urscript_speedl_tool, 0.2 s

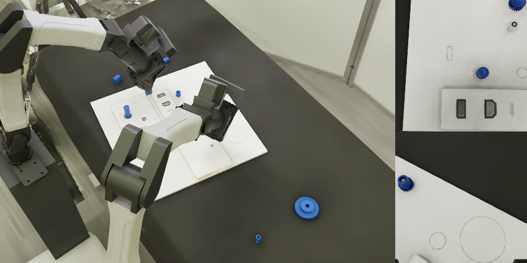R 57 1038 744, 36 73 58, 84 2 -54, 29. L -142 1031 893, 42 88 21, 45 0 -89, 7. Camera 1098, 0 81 58, 100 0 0

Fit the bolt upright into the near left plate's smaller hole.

speedl(in_tool([-0.049, 0.077, -0.052, -0.16, -0.09, 0.13]), a=5) # right
rq_move(157) # right
speedl(in_tool([0.002, -0.003, 0.000, 0.00, 0.00, 0.00]), a=5) # left
rq_move(255) # left
